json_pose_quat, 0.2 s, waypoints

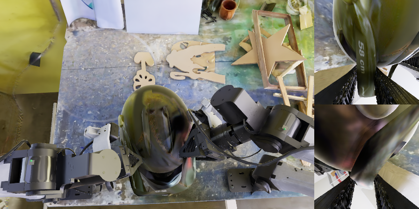R 55 -70 197, -20 70 -68, -8 -71 -70, 39. L 42 68 189, 21 -60 -77, 15 -76 63, 34. Camera -57 13 830, 37 -2 -93, -4 -100 0
{"right": {"position": [0.055, -0.070, 0.197], "rotation": [0.383, -0.918, 0.000, 0.108], "gripper": 0.039}, "left": {"position": [0.042, 0.068, 0.189], "rotation": [0.328, 0.936, 0.106, 0.074], "gripper": 0.034}}

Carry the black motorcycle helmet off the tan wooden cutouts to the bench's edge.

{"right": {"position": [0.057, -0.067, 0.189], "rotation": [0.384, -0.916, -0.002, 0.113], "gripper": 0.000}, "left": {"position": [0.047, 0.060, 0.182], "rotation": [0.335, 0.934, 0.080, 0.097], "gripper": 0.000}}
